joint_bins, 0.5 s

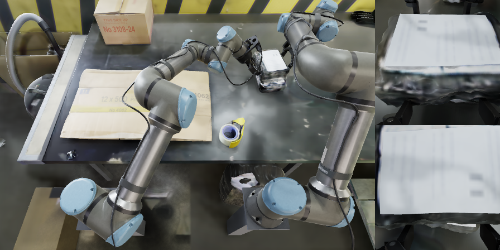R joints -101 -132 -64 -79 103 -110, 711 -533 117, -4 26 -96, 99 15 0, 88. L joints -120 -153 -44 -44 60 42, 686 -384 106, 9 -67 -74, -99 -15 1, 88. Camera -167 -27 940, 52 1 -86, 0 -100 -1

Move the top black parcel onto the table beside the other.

148 143 100 149 132 162 255 147 153 83 131 115 162 255
